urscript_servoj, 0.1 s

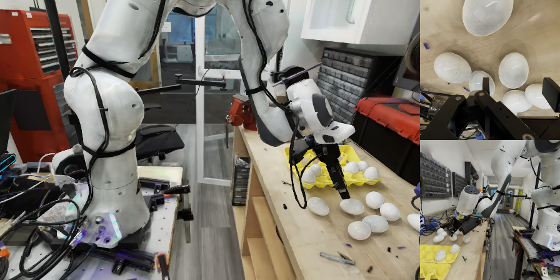R joints 38 31 -34 -124 -51 172 85, 634 48 73, 44 -31 -84, 43 90 -10, 64. Camera 207 -469 497, 4 89 -44, 100 -4 2
servoj([0.6600, 0.5472, -0.5862, -2.1612, -0.8982, 2.9986, 1.4917])
rq_move(69)

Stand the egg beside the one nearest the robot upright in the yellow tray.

servoj([0.7465, 0.6192, -0.6859, -2.1208, -0.9752, 3.0317, 1.5707])
rq_move(68)
